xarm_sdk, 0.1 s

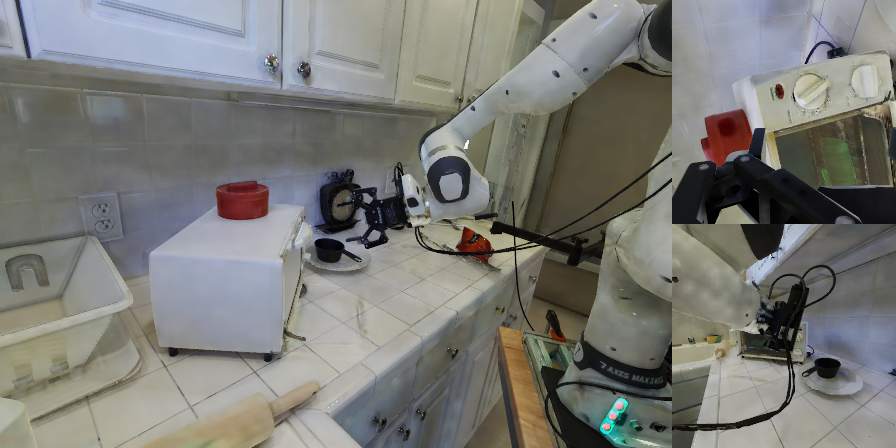R 579 -110 176, 94 10 -33, -34 10 -93, 88. Camera 348 647 435, 29 -90 -31, -94 -33 6
arm.set_servo_cartesian([579.3, -110.1, 176.1, -109.6, 7.1, -86.6])
arm.set_gripper_position(850)

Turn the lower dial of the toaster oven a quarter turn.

arm.set_servo_cartesian([572.0, -106.6, 180.6, -109.3, 7.0, -86.0])
